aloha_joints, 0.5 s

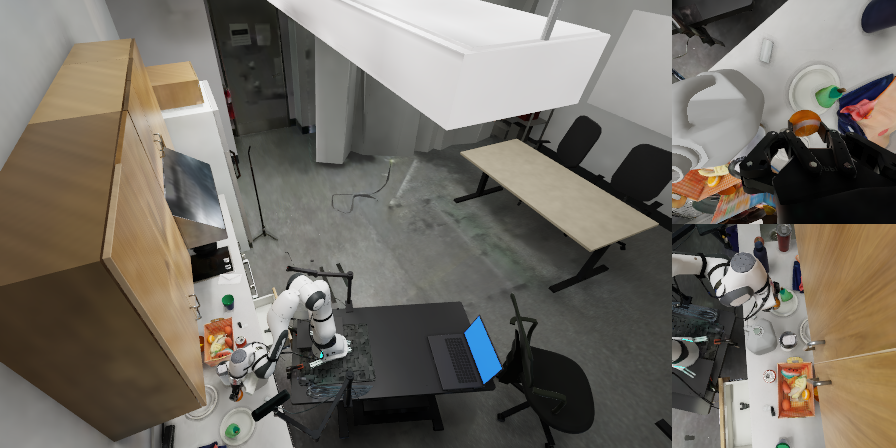R joints 18 0 18 -136 -5 147 56, 447 322 191, 18 9 -98, 26 96 14, 47. Camera -3 1060 2001, -6 -74 -67, -100 8 0
[0.318, -0.007, 0.313, -2.368, -0.084, 2.570, 0.983, 0.53]

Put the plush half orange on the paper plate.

[0.399, 0.210, 0.315, -2.321, -0.329, 2.673, 1.224, 0.08]
